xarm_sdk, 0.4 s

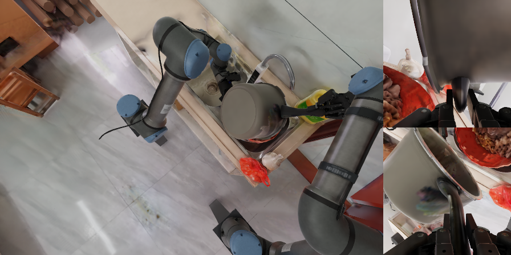R 513 -152 1119, -56 41 -72, 17 -80 -58, 21. L 407 64 833, -40 -92 6, -80 38 47, 19. Camera 27 -29 1819, 14 17 -97, 76 -65 0
right.set_servo_cartesian([512.7, -151.7, 1118.8, -141.1, 21.9, 28.6])
right.set_gripper_position(204)
left.set_servo_cartesian([407.0, 63.8, 833.1, 82.3, -61.8, -16.6])
left.set_gripper_position(187)

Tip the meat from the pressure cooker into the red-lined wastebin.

right.set_servo_cartesian([489.4, -136.6, 1132.1, -145.1, 19.4, 28.1])
right.set_gripper_position(3)
left.set_servo_cartesian([407.1, 66.8, 833.6, 80.3, -66.5, -13.8])
left.set_gripper_position(0)
